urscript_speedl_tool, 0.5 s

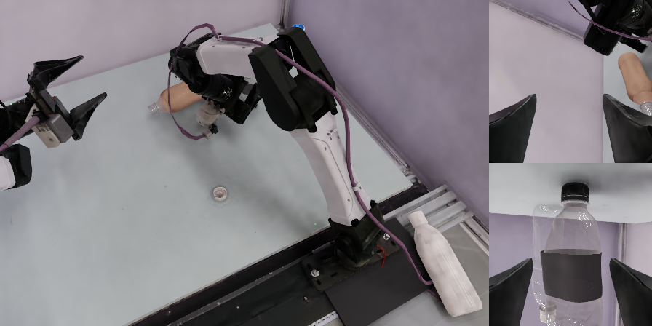R 14 614 658, 48 74 48, -73 3 68, 86. L -295 452 496, 86 -14 50, 30 91 -27, 73. Camera 700, 0 83 56, 100 0 0

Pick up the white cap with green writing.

speedl(in_tool([0.163, -0.098, -0.151, -0.05, 0.76, 0.57]), a=5) # right
rq_move(0) # right
speedl(in_tool([-0.001, 0.016, 0.030, 0.07, 0.02, -0.38]), a=5) # left
rq_move(37) # left
